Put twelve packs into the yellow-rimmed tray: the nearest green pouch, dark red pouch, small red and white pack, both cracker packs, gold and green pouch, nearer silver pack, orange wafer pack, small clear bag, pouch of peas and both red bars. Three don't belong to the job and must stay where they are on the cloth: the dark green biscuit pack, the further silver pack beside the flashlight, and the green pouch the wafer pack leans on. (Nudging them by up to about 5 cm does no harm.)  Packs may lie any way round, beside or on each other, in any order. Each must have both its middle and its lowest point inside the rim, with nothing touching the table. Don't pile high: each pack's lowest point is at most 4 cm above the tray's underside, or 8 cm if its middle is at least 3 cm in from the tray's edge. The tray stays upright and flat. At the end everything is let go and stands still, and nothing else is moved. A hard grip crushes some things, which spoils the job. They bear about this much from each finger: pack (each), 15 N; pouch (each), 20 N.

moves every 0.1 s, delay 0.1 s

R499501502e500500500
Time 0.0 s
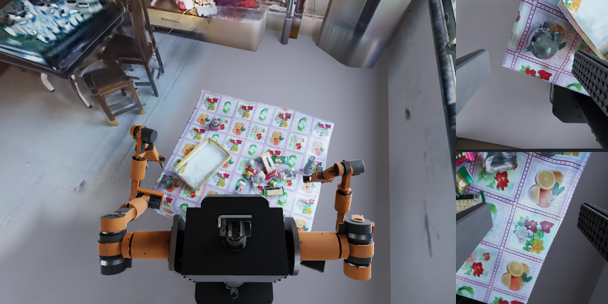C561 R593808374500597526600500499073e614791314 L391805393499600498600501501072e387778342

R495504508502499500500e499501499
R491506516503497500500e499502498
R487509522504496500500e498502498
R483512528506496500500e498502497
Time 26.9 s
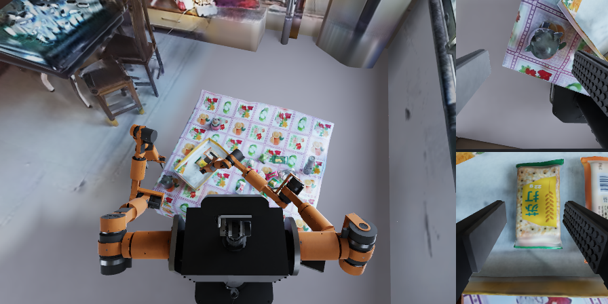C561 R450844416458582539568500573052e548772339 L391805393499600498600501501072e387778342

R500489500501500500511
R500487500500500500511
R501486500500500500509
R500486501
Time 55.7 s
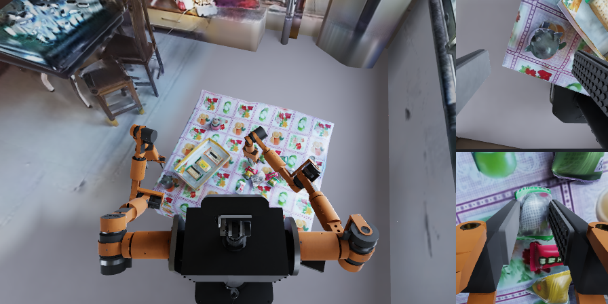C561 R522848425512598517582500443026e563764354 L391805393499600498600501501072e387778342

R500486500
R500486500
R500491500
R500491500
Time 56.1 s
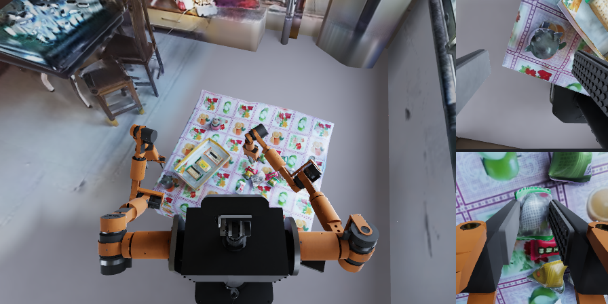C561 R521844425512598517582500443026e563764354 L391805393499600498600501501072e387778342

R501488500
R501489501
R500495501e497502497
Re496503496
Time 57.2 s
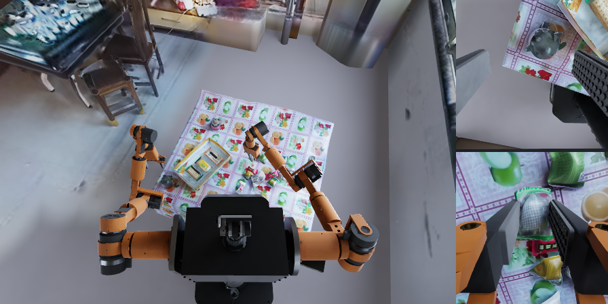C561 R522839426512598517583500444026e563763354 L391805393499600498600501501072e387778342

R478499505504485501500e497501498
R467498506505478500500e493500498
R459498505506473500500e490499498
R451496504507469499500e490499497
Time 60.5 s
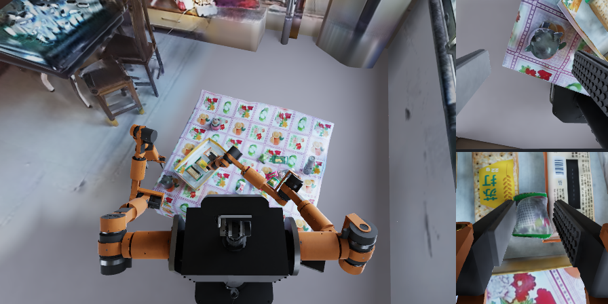C561 R461845421474586544573488567035e547770341 L391805393499600498600501501072e387778342

hold
R500494500
R500488500
R500490500
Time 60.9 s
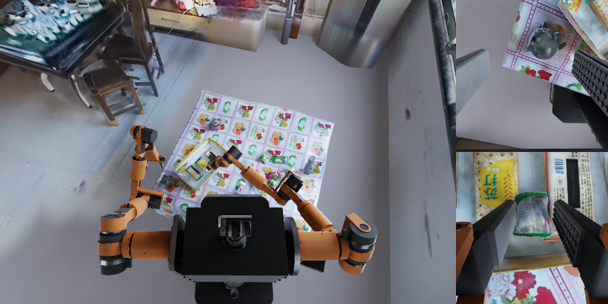C561 R460843420474586544573488567035e547770342 L391805393499600498600501501072e387778342

R501490500
R500487500
R500485501
R500486501
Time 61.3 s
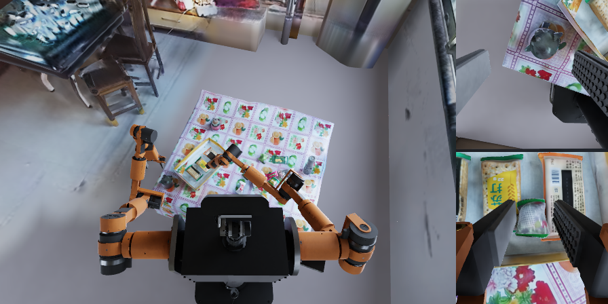C561 R460837420474586544573488567035e548769343 L391805393499600498600501501072e387778342

R500491500
R500490500500500500506
R500487500500500500506
R500490501500500500505e497500498
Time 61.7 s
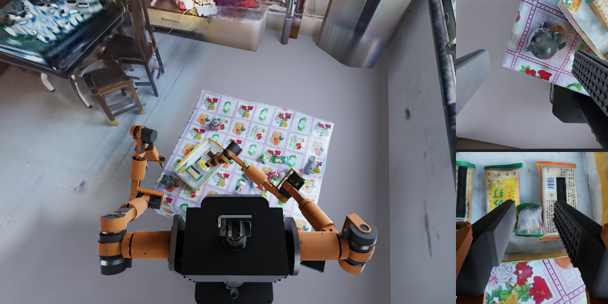C561 R460832421474586544573488567039e548768344 L391805393499600498600501501072e387778342

R500496500e497501497
hold
hold
hold
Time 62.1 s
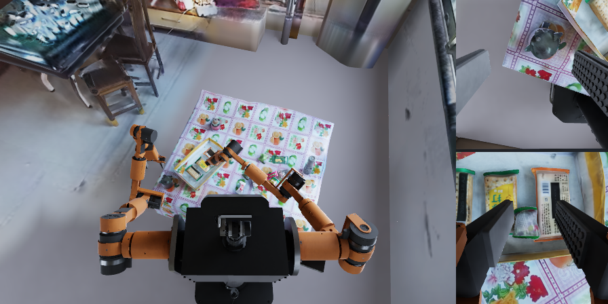C561 R461831421474586544573488567039e548768344 L391805393499600498600501501072e387778342

hold
R501500499e500500500
R503502497499503500500e501501500
R506503494497506501500e502501500
R510504491496509501500e505503500
R514506488495512502500e506504499
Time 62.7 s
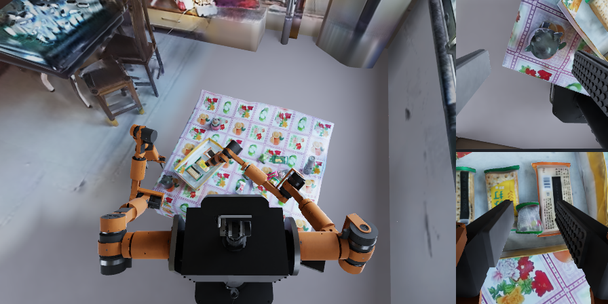C561 R463833418477587543580492559039e549769344 L391805393499600498600501501072e387778342

R517507486494513502500e508506499
R520508483493515501500e509506499
R522508481493517501500e509506499
R524508480494518501500e511507499
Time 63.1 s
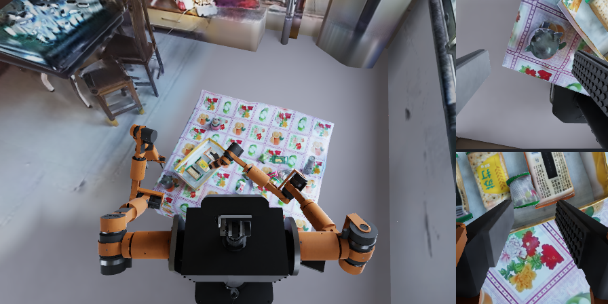C561 R472836411485591539593499538039e553771343 L391805393499600498600501501072e387778342

R526509478494520501500e512507499
R527508477494521501500e512507498
R528508476495520500500e512507498
R528508476496520500500e511507497
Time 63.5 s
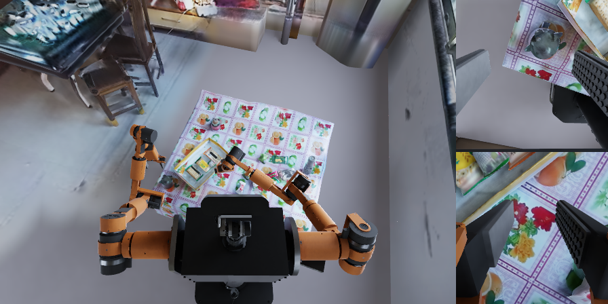C561 R482839402494593535599503511039e557774343 L391805393499600498600501501072e387778342

R529507476496520499500e511507497
R529506477497520499500e510506498
R527505478498519499500e511506498
R526504480498517499500e510505498
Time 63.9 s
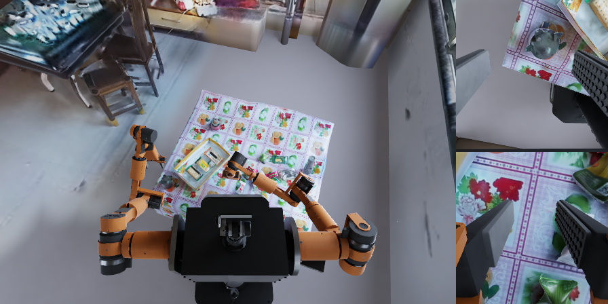C561 R495841391505595531597502477039e562777342 L391805393499600498600501501072e387778342

R522503481499515499500e508505498
R520503484500513498500e507504498
R516502487500510498500e505503498
R512501491500507499500e505503498
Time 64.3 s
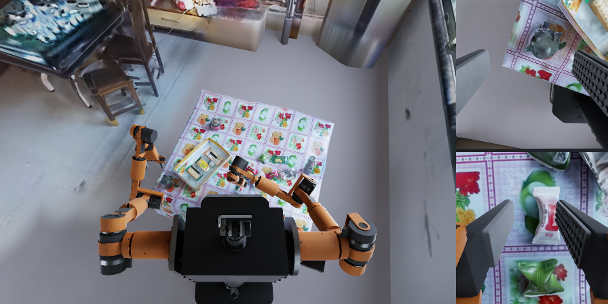C561 R502842385512595529592500461039e564778341 L391805393499600498600501501072e387778342

R507501494500504500500e504502499
R503501497e502501500
hold
hold
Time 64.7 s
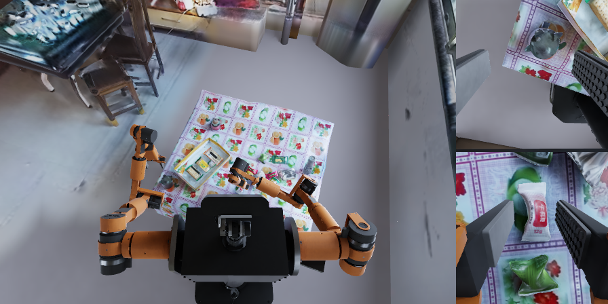C561 R503842384513595528590500457039e565779341 L391805393499600498600501501072e387778342

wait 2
R501506500e501502499
R501516499500497500500e504505495
R501518498500497500500e505506494
R501509498e503503497
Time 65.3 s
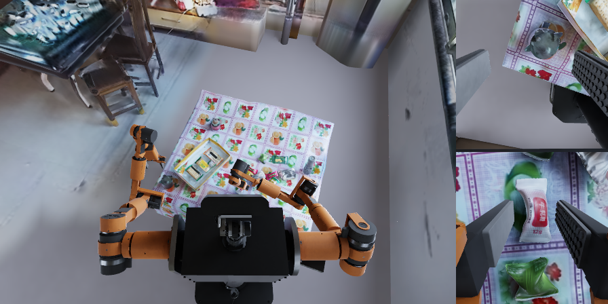C561 R504848383512595528591500459039e566780340 L391805393499600498600501501072e387778342

hold
hold
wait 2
R501506501500499500495
R501512502499499500495
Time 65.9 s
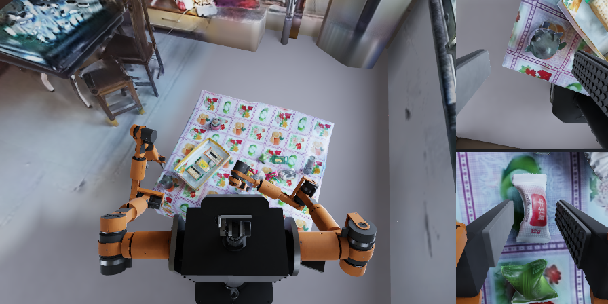C561 R504849384512595528592500460037e567781338 L391805393499600498600501501072e387778342

R501512501499500500495e495509486
R500508500500500500495e493511483
R500504498500500500495
R500501499500500500495
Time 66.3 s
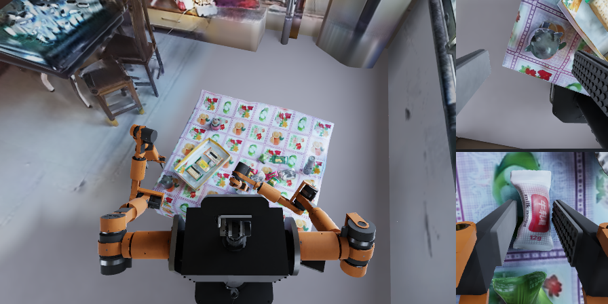C561 R505852383513595528592499460030e566783335 L391805393499600498600501501072e387778342

R500500500500500500495
R500500500500500500495
R500500500500500500495
R500500500500500500495
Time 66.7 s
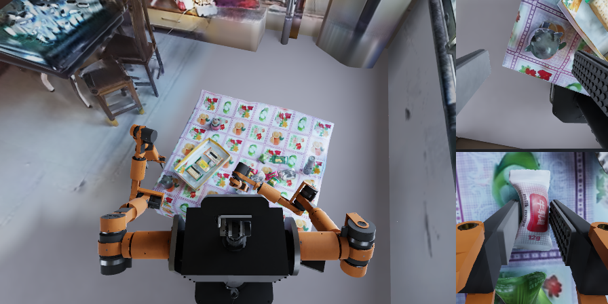C561 R505852383513595528592499460028e566784335 L391805393499600498600501501072e387778342

R499500500500500500495
R500500500500500500508
hold
hold
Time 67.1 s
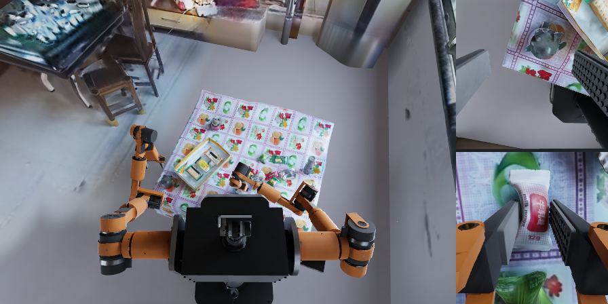C561 R505852383513595528592499460028e566783335 L391805393499600498600501501072e387778342

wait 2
R500494500
R500488500
R500486500
R500486500e495500497
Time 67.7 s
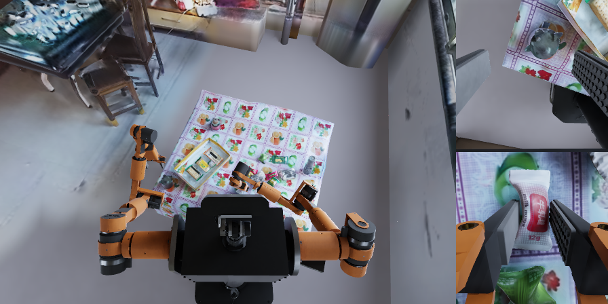C561 R505849383513595528592499460028e566783335 L391805393499600498600501501072e387778342

R499486500e494501496
R499487499
R500491500
R500491501
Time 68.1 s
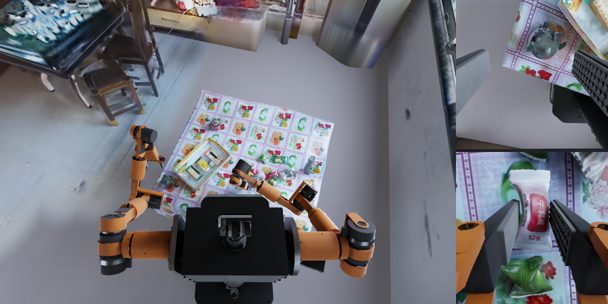C561 R505844383513595528592499460028e564783335 L391805393499600498600501501072e387778342

R500488501
R500485500
R500485500
R500491500
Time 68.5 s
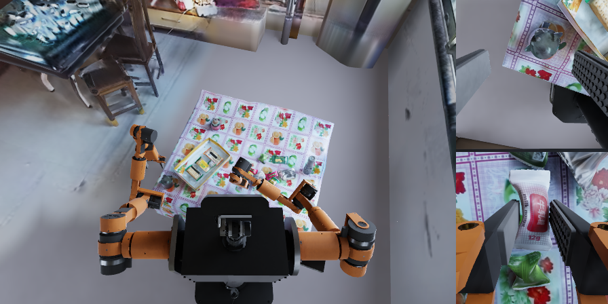C561 R505838383513595528592499460028e564781337 L391805393499600498600501501072e387778342

R500491501
R500488500
R499492500
R499498500
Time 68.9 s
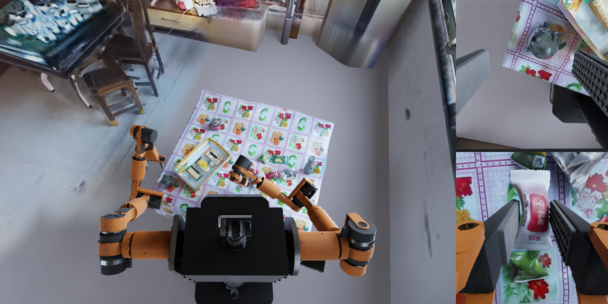C561 R505835383513595528592499460028e563780338 L391805393499600498600501501072e387778342

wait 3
R499500501e499500500
R496501502499497500500e499499501
R491502503499492501500e499499501
R485503505499489501500e498498501
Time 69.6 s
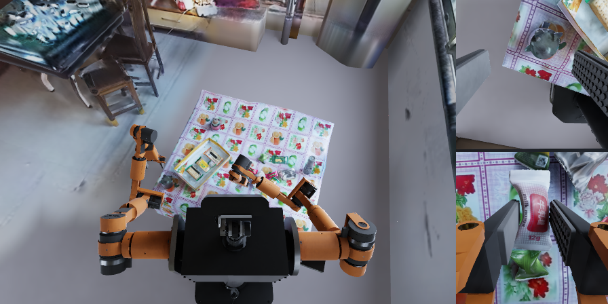C561 R502835384511595528594499466028e563780338 L391805393499600498600501501072e387778342

R481504507498487502500e496497502
R477504508498484502500e495497502
R475504509498482503500e495497502
R471503510499480503500e495496502
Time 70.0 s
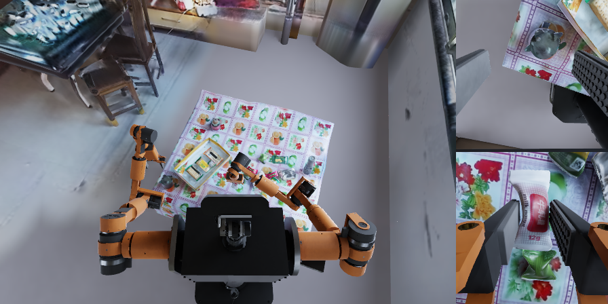C561 R492837388500597526600502493028e561778339 L391805393499600498600501501072e387778342

R469503511500478504500e494496502
R467502511500477504500e494496502
R467501511501477504500e493495503
R465500512503477505500e493495503
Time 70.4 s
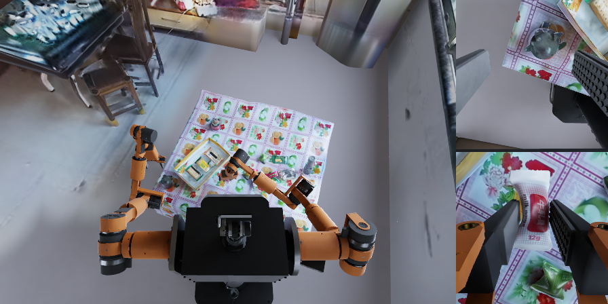C561 R478838393485596525595507529028e558777340 L391805393499600498600501501072e387778342

R465499513504477506500e494495502
R466497513505478505500e493495502
R468496514506479505500e492495502
R468495514506479505500e493495502
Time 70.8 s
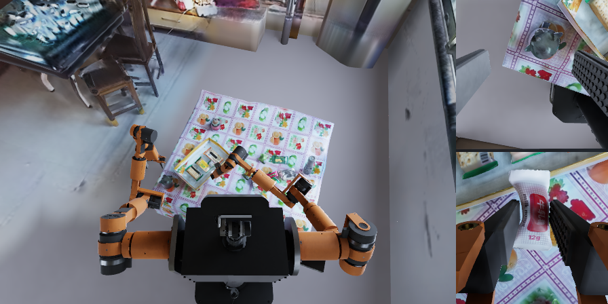C561 R465837398471593524581510557028e556775341 L391805393499600498600501501072e387778342

R471495514507481505500e494495502
R473493514508483505500e495496502
R476494513508485504500e495496502
R479494513507487504500e495496501
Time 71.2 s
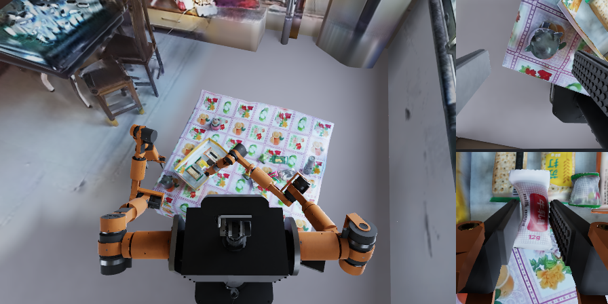C561 R454835404459588525562507578028e553773342 L391805393499600498600501501072e387778342

R482494512507489504500e496497501
R485494510507491503500e497498501
R489495508505493502500e497498501
R492497507504495501500e497498501
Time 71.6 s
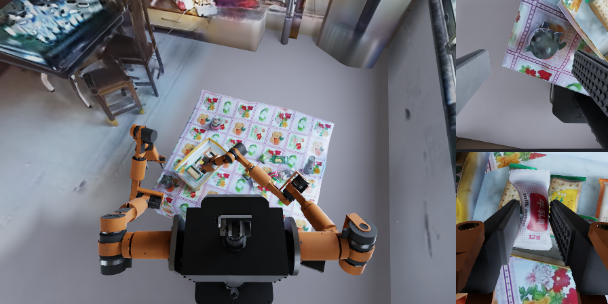C561 R447832408451583527549501587028e552772342 L391805393499600498600501501072e387778342

R495498504502497501500e498499500
R498499501e500500500
hold
hold
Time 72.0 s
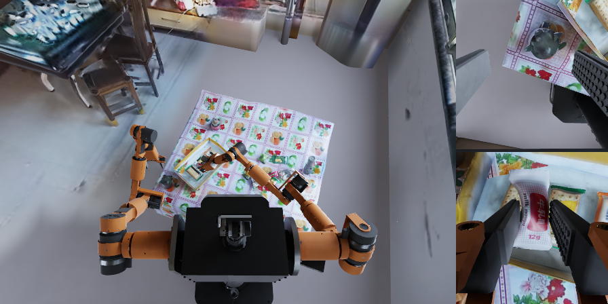C561 R446832409450582527547501588028e551771342 L391805393499600498600501501072e387778342

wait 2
R501506500
R501512500
R500515500501501500500
R500515500
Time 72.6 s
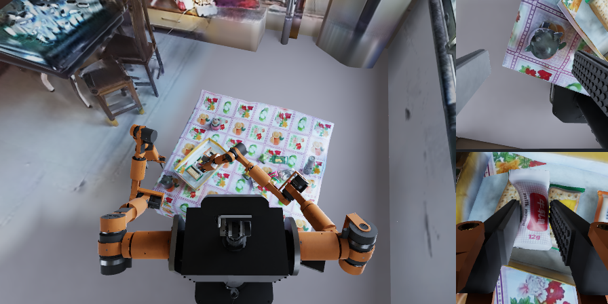C561 R446835410449582528548500588028e551772342 L391805393499600498600501501072e387778342

R500509499
R501508500
R500512500
R500515499
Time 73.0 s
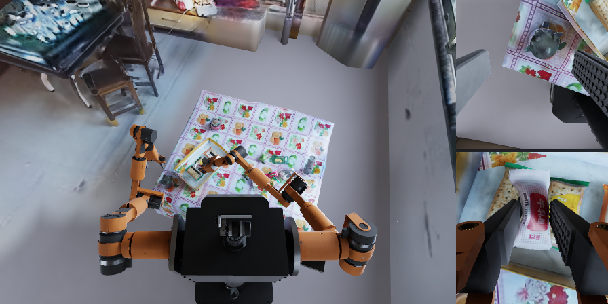C561 R447841410450582528549499587028e550773340 L391805393499600498600501501072e387778342

R500514499
R500508500
R500506500
R499506500
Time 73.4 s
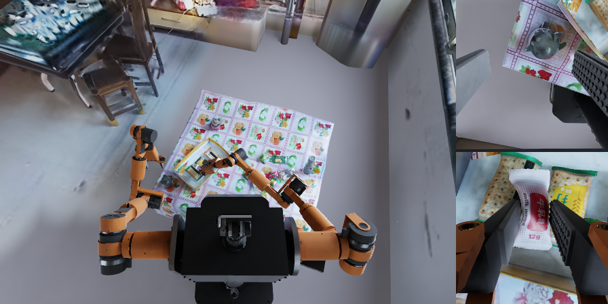C561 R447844410450582528549500587028e550774339 L391805393499600498600501501072e387778342

R500504500500500500514
R500501499500500500509
R500500499500500500506
hold
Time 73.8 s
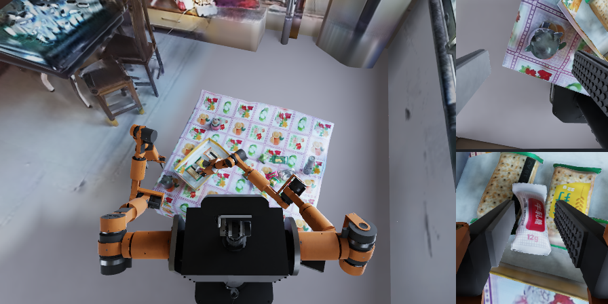C561 R446845410450582528548500588037e550774339 L391805393499600498600501501072e387778342

hold
hold
R500494500
R500489500
R499486500
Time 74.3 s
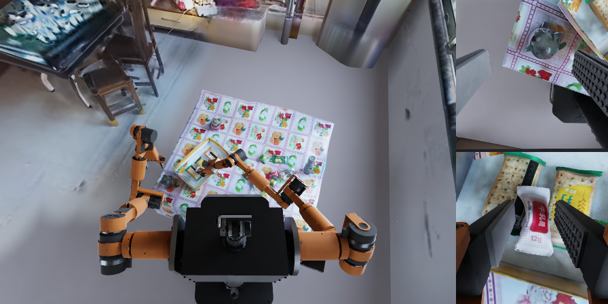C561 R446842408450582528548500588037e550773339 L391805393499600498600501501072e387778342

R500486501
R500485501
R500486500
R500491500
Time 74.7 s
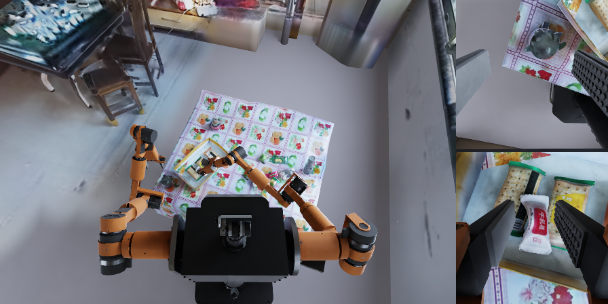C561 R446837408450582528548500588037e551773340 L391805393499600498600501501072e387778342

R501491501500500500536
R500488500500500500536
R500485500500500500526
R500486500500500500508
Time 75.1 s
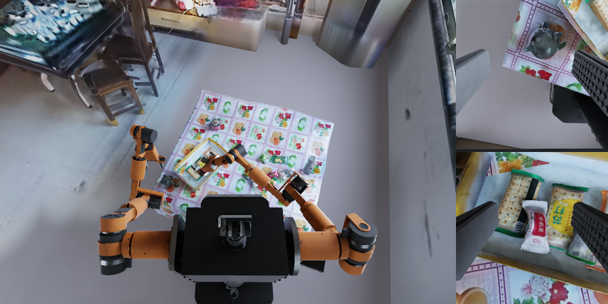C561 R446832408450582527548500588072e551772342 L391805393499600498600501501072e387778342

R500491501
R500491501
R500488500
R500491500
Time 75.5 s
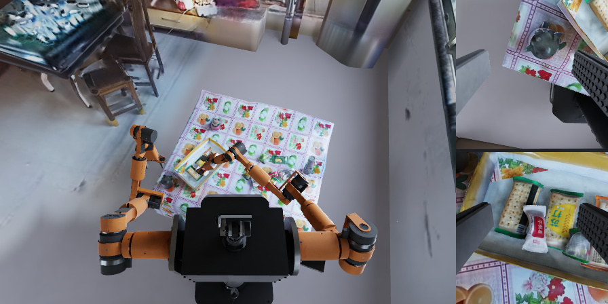C561 R446828408450582527548500588072e551771343 L391805393499600498600501501072e387778342

R501497501
R501500501
hold
hold
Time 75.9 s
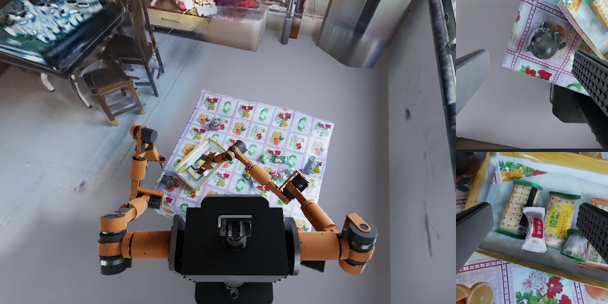C561 R446827409450582528548500588072e552771343 L391805393499600498600501501072e387778342

hold
R501501500500499499500e499499501
R506504501500498498500e501499501
R514507501500496497500e505500502
R521511501500494495500e508501503
R527515502499492494500e509501504
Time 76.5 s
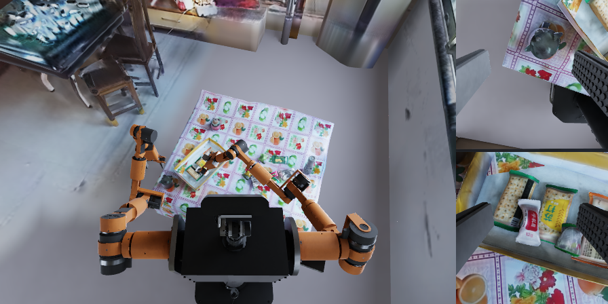C561 R453830409453585524541497591072e554771344 L391805393499600498600501501072e387778342

R531516501499490493500e511501504
R536517500499489493500e514502505
R540518499498487493500e516502505
R544518498498485493500e517501505
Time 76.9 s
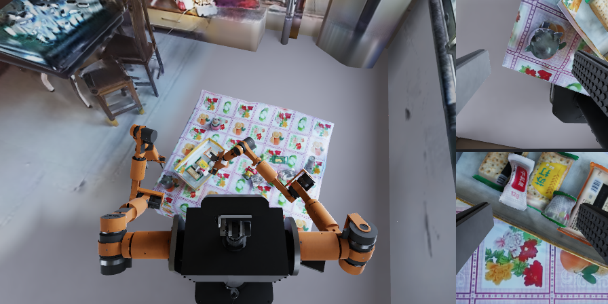C561 R468837409458590514522495597072e560772346 L391805393499600498600501501072e387778342

R545516496497484494500e519502505
R546515494497484494500e520502505
R546513492497483496500e521502504
R546511491497482497500e521502503
